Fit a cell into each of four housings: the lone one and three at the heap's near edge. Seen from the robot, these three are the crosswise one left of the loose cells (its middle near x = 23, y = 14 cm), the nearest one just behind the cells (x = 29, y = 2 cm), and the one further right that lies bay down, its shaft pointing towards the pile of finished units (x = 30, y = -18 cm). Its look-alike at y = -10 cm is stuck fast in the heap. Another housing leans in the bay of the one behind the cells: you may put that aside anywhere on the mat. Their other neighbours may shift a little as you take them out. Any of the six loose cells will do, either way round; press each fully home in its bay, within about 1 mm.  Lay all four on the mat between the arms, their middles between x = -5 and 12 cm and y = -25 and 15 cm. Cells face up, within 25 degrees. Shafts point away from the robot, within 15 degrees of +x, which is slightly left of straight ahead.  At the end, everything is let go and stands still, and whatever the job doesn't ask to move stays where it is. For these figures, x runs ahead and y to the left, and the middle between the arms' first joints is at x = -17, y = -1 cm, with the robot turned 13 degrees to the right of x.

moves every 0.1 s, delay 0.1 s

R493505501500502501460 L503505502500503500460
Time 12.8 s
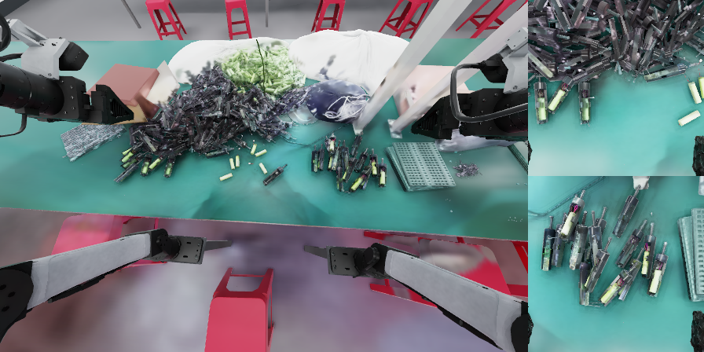C567 R587564303501589546600502495094 L410561315502586550600502493094

R486509501499503501460 L505510504500506501460
R476516502499507502467 L509518507500511502460
R470516503501510502487 L514521511502515502476
R470514503503513502494 L517519512504518502485
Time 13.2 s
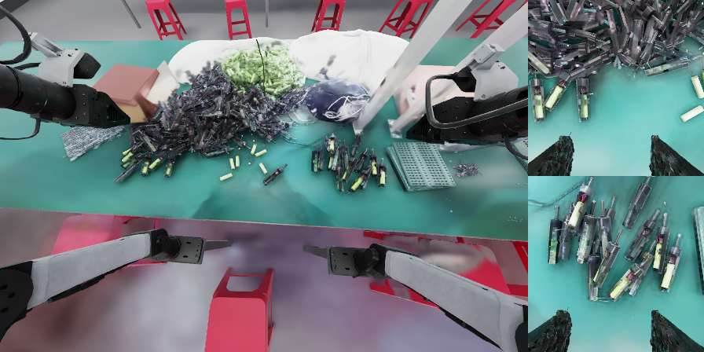C567 R579571303499591540600504494042 L411568316503589546599503488034

R471512505504515502500 L519516514505520502500
R472513507504517502500 L521514514507521501500
R471515507504518503500 L523514515507522501500
R483508506504515502500 L519508511507518500500
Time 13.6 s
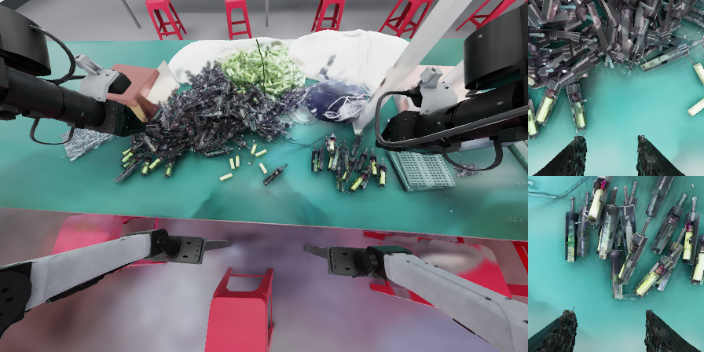C567 R568578303501592538599504488042 L414576319507590544597505475032

R483508507504516503500 L519507512507518500500
R478510508504516503500 L520510513506519500500
R470518507502515503500 L523517513505521500500
R478515507501512502500 L520512510504517500500
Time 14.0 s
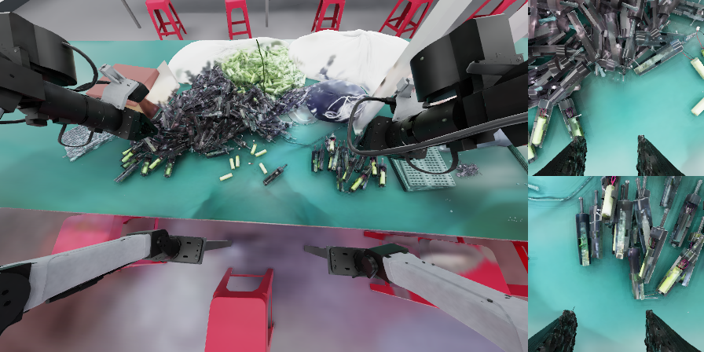C567 R560582303502592539597507478042 L417581321511589544592507462032

R480516509501514502500 L519514512504518499500
R477517509502515502500 L520517514503519499500
R469522508501515502500 L523524515502521500500
R478517507501512502500 L520519511502518499500
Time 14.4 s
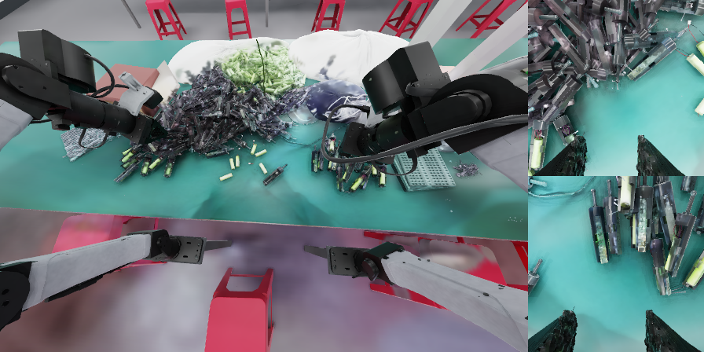C567 R550588304504593537595508470042 L421587324516589543586509450032

R479517508501514502500 L520518511503518499500
R476517508501515502500 L520518512503519499500
R469522507500515502500 L523523514502521499500
R477517506500512502500 L521519510501518499500
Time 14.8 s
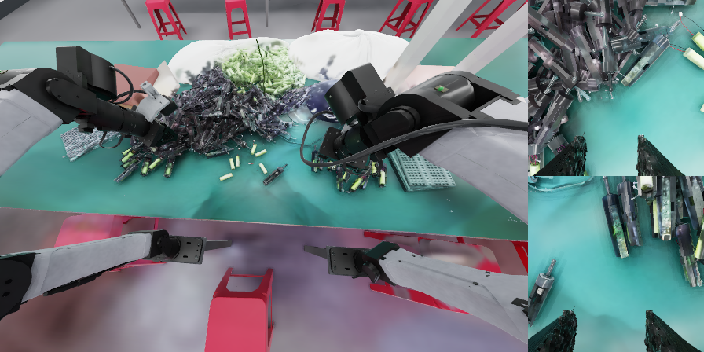C567 R541594305505594535592510461042 L424593327520589541578511438032

R478516507502513502500 L521519510502518499500
R476516507502513503500 L522519510503519499500
R469522507501514502500 L524524511502521499500
R476517506500511501500 L520519508501517498500
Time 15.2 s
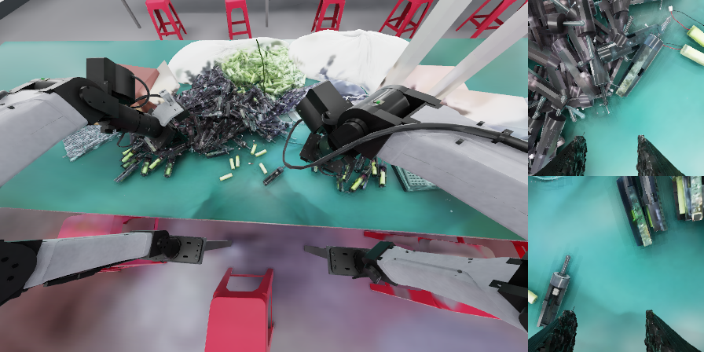C567 R531602306506595532587511452042 L428601330524590537566513426032

R476515508501512502500 L520519509501518498500
R473512510502513503500 L521520509502519498500
R465514511503514504500 L524526510501521499500
R472510509503510503500 L521521506500517498500
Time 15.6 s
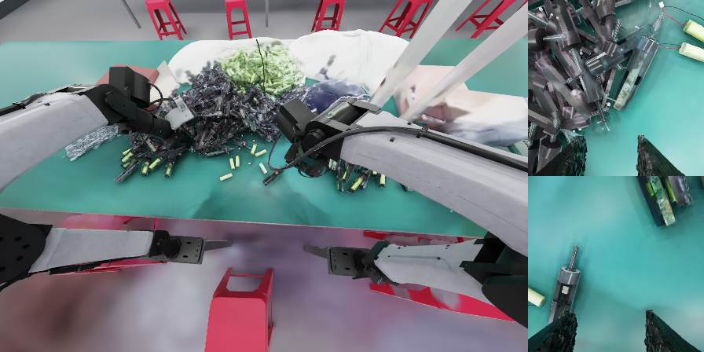C567 R524609306507595529583510445042 L431607332526590534557514419032

R473511508502511503500 L521520506500518498500
R474510509502512503500 L521519506501518498500
R470513510502512502500 L522521506500519498500
R473514507501510502500 L521519506500517498500
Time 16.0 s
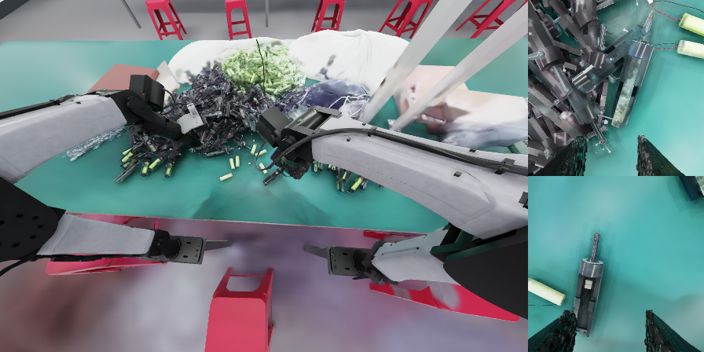C567 R515614307507596528577512438042 L434614335529591529545514412032

R480512506501509501500 L518516504500515497500
R486508506501508500500 L516512504501513497500
R488506506501507500500 L515509504500511497500
R489506504500505500500 L514508503500510496500
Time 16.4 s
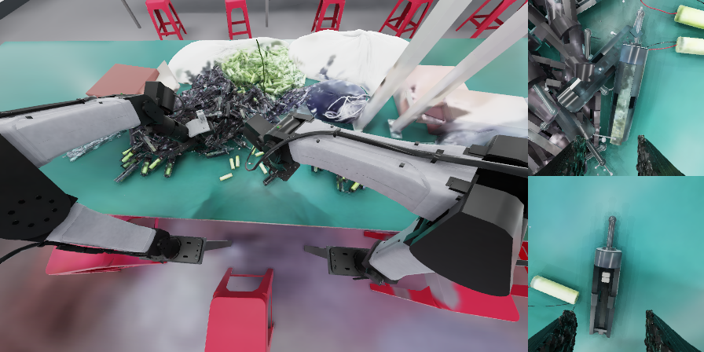C567 R508619309508596526572513432042 L437620336530592525535514407032

R491506503500504499500 L514507502499509496500
R492505503500504499500 L513505502500508496500
R493504503500503499500 L513503502500507496500
R495505502500503499500 L512503502499507496500
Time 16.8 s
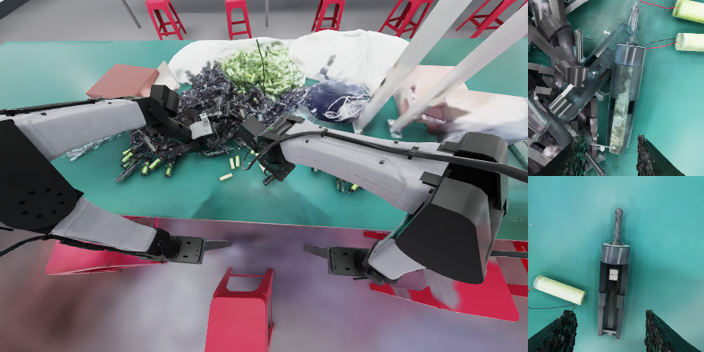C567 R506621309508596525571512430042 L437623336531592523531513406032

R496506502500503498500 L512505501498507496500
R497505502 L511504501498506496500
R497504502 L511500501499505496500
R498501502 L511496502500505496500
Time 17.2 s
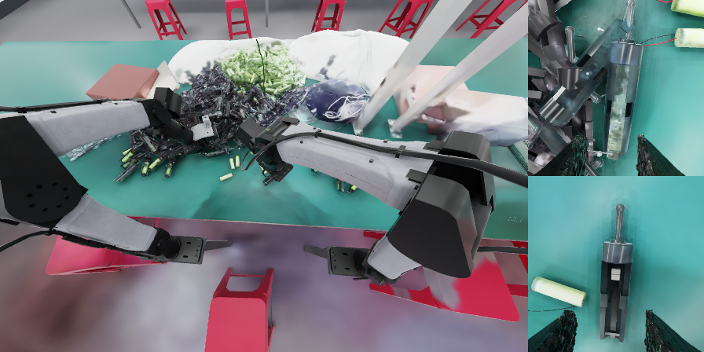C567 R505623309509596525569512429042 L437626336531593521530511405032

R499499502 L511495502501504495500
R498499502 L511495502501504495500
R499499502 L511495502501504495500
L510496502500504496500
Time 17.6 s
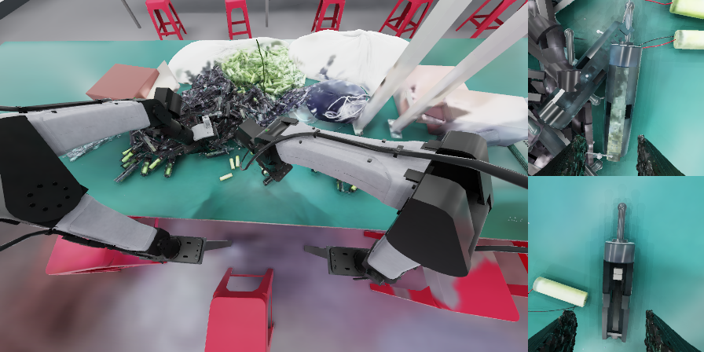C567 R504623310508596525569513429042 L438625336532592521529512405032

R502501500 L507497501500503497500
R503501499 L504500499
R503500498 L501502497
R503500498 L500502497
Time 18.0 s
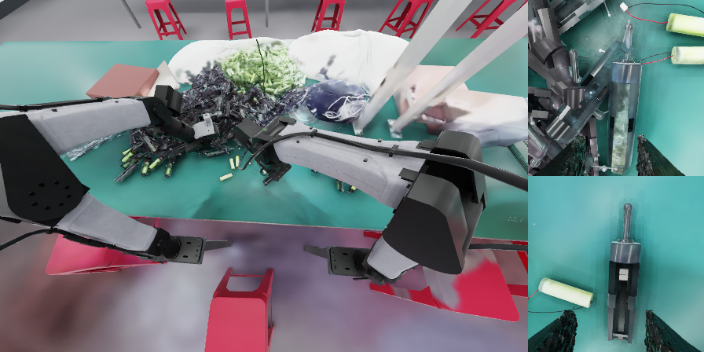C567 R504623310509596526569513428042 L440624337536591521526512404032

R503500498 L499502497
R503500498 L499502497
R502500498 L499501498
R502500499 L499501498
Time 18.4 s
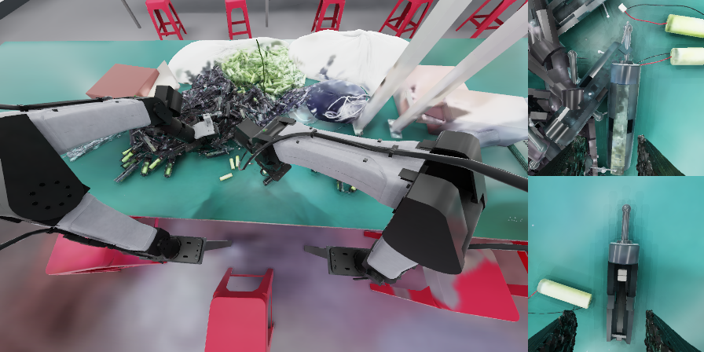C567 R505623310510596526569512428042 L440624337536591521526512404032

L499501499
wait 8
R500504500499500499500 L498505499499500501500
R500508501 L497509499498501501500
R501518502497501497500 L494518498496502502500
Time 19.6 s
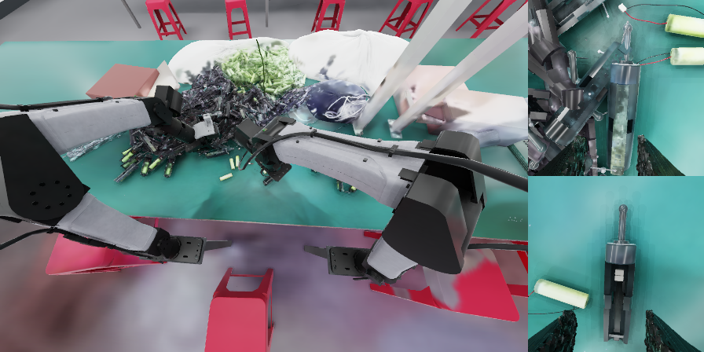C567 R505624310511596525569511428042 L440625337536591520526511404032

R502525503495501496500 L492524498495503502500
R501521503496501496500 L492518499496502502500
R501519502497501497500 L493516500497502502500
R501514503498502498500 L493513502498502501500
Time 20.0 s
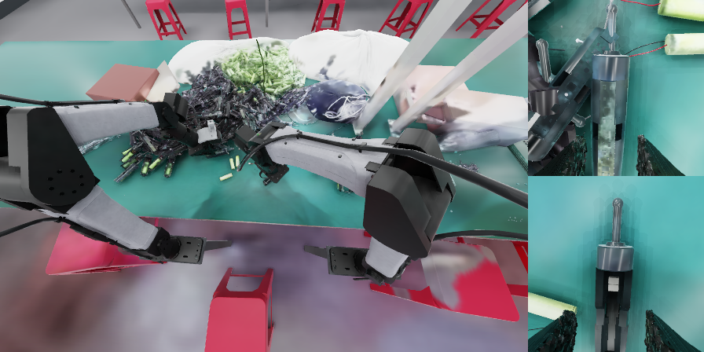C567 R505631310516597521569504428042 L440632336535593513523505403032

R501514503498502498500 L492513503498501501500
R501511503 L492509504
R502511502498502499500 L493505506500500501500
R502509502 L493504507
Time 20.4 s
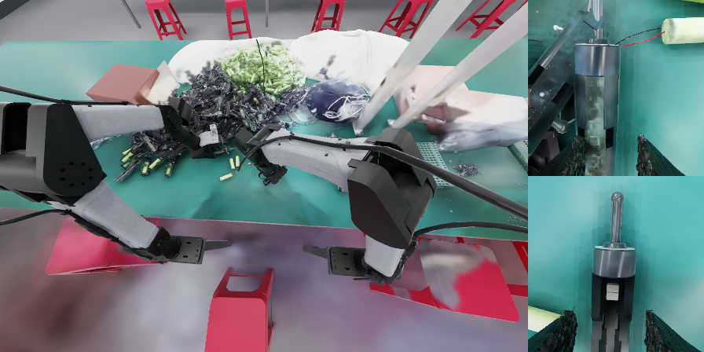C567 R505635310518597519569501428042 L440636335535593509521502402032

R502510502499502499500 L494506507500500501500
R502511502498502499500 L494508505499500501500
R501509502 L494508504
R501508502499503499500 L494509502
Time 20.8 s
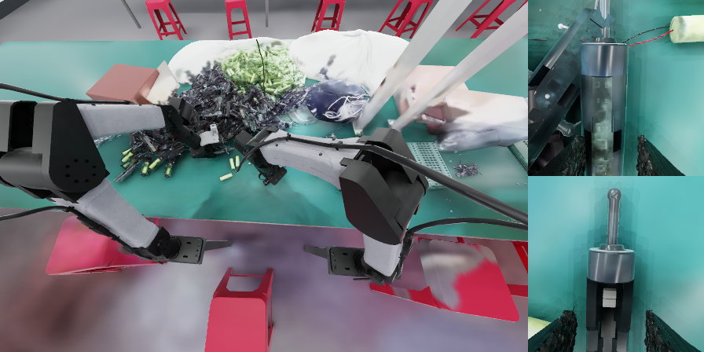C567 R505637310520597517569499428042 L440638336535593508520501402032

R502508502499503499500 L494508502499500501500
R502506502 L494505503
R503505501 L494503504
R503503501 L494500505
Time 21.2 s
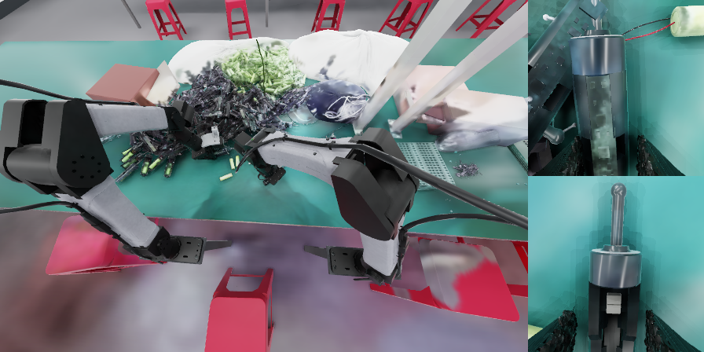C567 R505639310520597517569498427042 L440640335534594506520499402032

R503502501 L495500505
R503502500 L494500505
R504502500 L494500505
R503502500 L495500504
R503502500 L496500503
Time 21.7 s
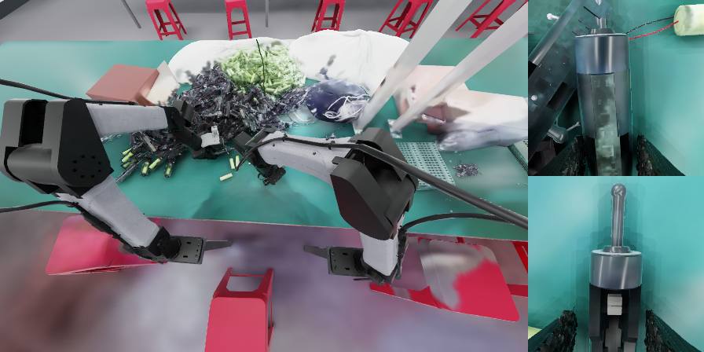C567 R505639310520597517568498427042 L439640336535594506520499402032

R502502499 L497500502
L498500501
L498500501
L498500501
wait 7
R500500499500500500460
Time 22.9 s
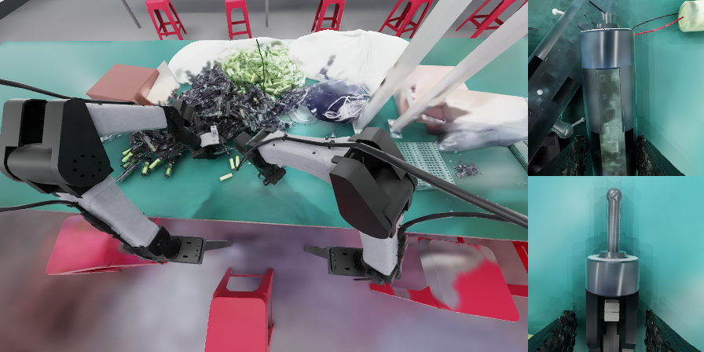C567 R505639311521596516567498426042 L439640336535594507520500402032

R500500499500500500460
R500500499500500500476
R500500500500500500476
R500500500500500500476
R500496500501499501490
R500492500
R500482500503498504490
R499471500505497506490
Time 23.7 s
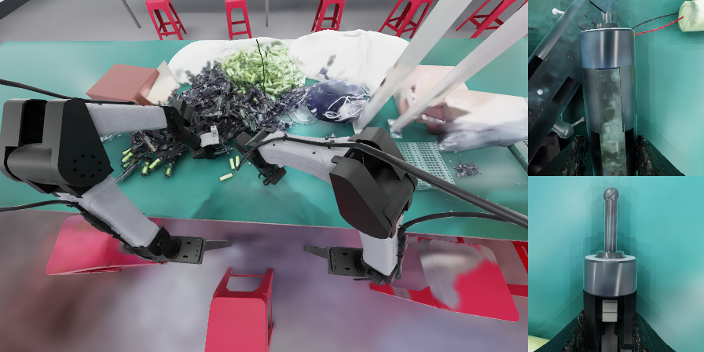C567 R505639310521596516567497426025 L439640336535594507520500402031

R497465499506493507490
R491460500507489508490
R485466498507483507490
R483475495507477506490
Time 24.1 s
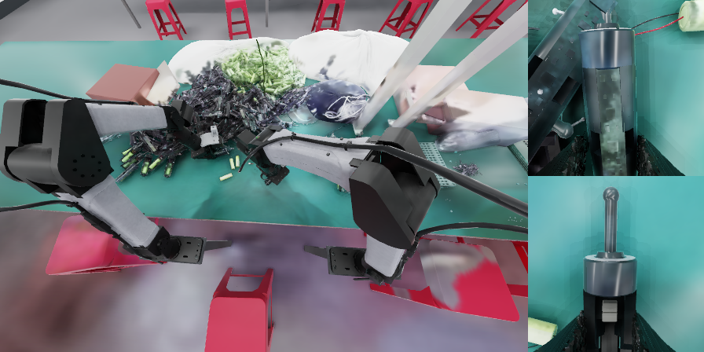C567 R507633309518597519571501429025 L439640336535594507520500402031

R480482492506473505490
R476483493507471505490
R473481497508470507490
R472479498508470508490
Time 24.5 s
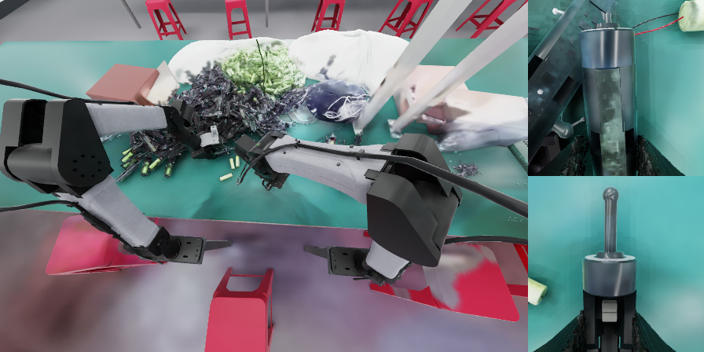C567 R505633304514597522586499448025 L439640336535594507520500402031

R472479497508470508490
R471479497508470508490
R470480495508469508490
R469480495507469509490
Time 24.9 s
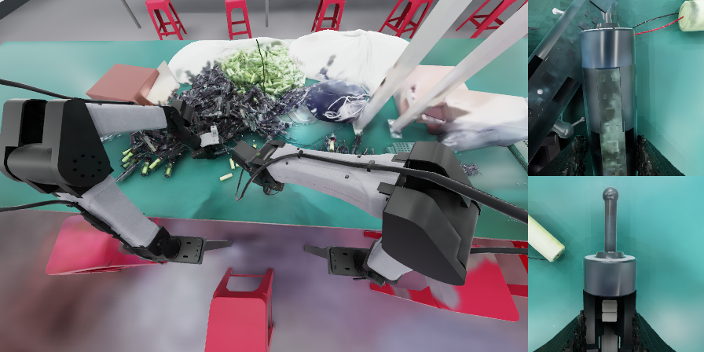C567 R502632300509596526596498472025 L439640336535594507520500402031

R469479494507469509490
R467479494507469510490
R468481494506471509490
R468484495505472509490
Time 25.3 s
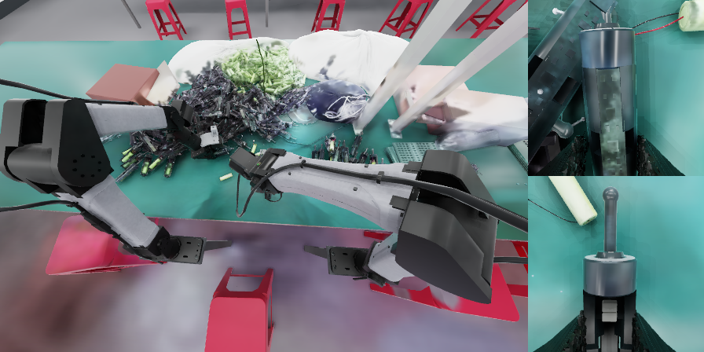C567 R499631297503596528600498495025 L439640336535594507520500402031

R472488498504479509490
R476491500503485508490
R478492502503490508490
R479494502503493508490
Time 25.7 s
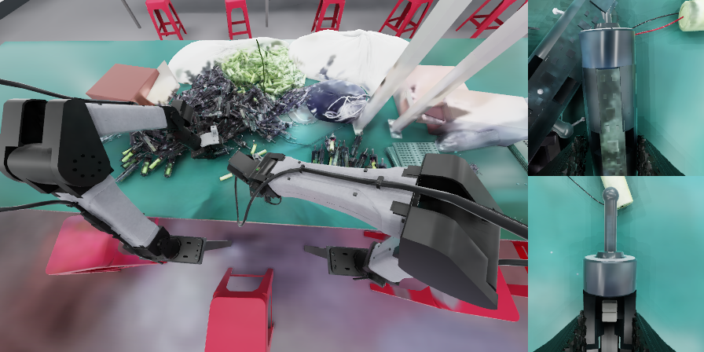C567 R496632296500596527599497512025 L439640336535594507520500402031

R479495502503494508490
R480498502502495507490
R481501502501495507490
R482502502501496506490
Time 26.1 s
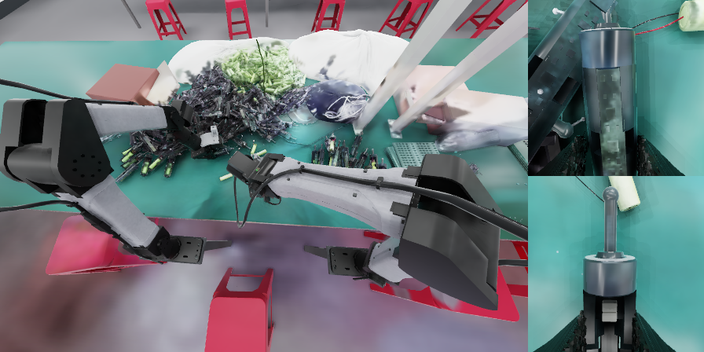C567 R495632296499596528599497514025 L439640336535594507520500402031

R482501502501496506490
R482499502501496507490
R481497503502496507490
R481496503502496507490
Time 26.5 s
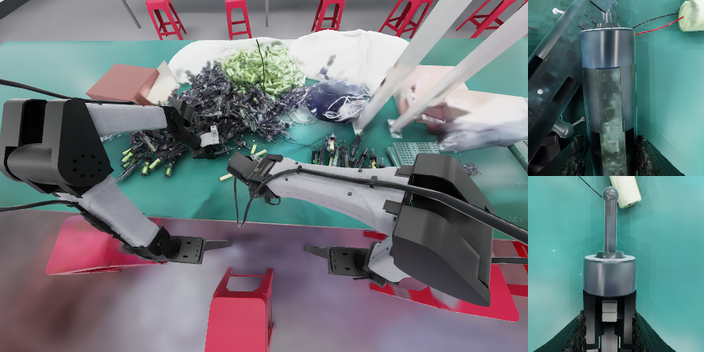C567 R496633295500596527599497514025 L439640336535594507520500402031

R481496503502496507490
R483497503502497507490
R486497503501498506490
R491497502501498504490
